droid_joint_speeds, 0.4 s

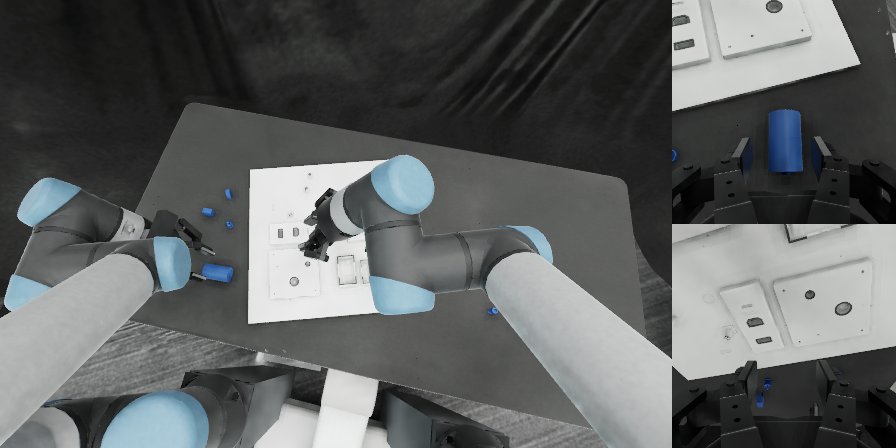R joints -164 -86 129 -142 -61 108, 359 120 139, 0 50 -86, -100 0 0, 46. L joints -165 -92 144 -134 -119 107, 278 339 67, -1 -50 -86, -100 -1 1, 46. Camera 143 26 758, 37 7 -93, 18 -98 0

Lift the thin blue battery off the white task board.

[0.00, 0.00, 0.00, 0.00, 0.00, 0.00, 0.46, -0.01, -0.01, 0.00, 0.00, 0.00, -0.01, 0.46]
